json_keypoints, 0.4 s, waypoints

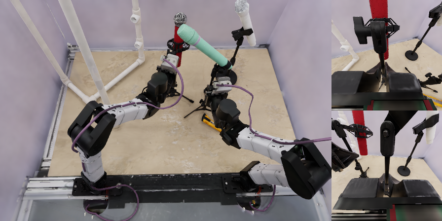R 351 -162 205, 100 9 -2, 9 -100 2, 10. L 444 -14 208, 93 -35 -6, -36 -93 0, 10. Camera -176 29 964, 48 -1 -88, -2 -100 0
{"right": {"points": [231.9, -172.7, 206.9, 350.2, -147.4, 204.5, 352.7, -177.3, 205.3]}, "left": {"points": [331.7, 28.6, 215.9, 438.4, -27.7, 208.5, 448.9, -0.1, 208.5]}}

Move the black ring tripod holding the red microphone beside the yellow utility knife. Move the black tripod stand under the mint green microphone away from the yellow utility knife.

{"right": {"points": [237.7, -173.5, 297.2, 356.4, -153.4, 298.8, 358.1, -173.4, 298.9]}, "left": {"points": [329.9, 26.1, 260.5, 437.3, -26.7, 247.1, 444.7, -8.1, 247.4]}}
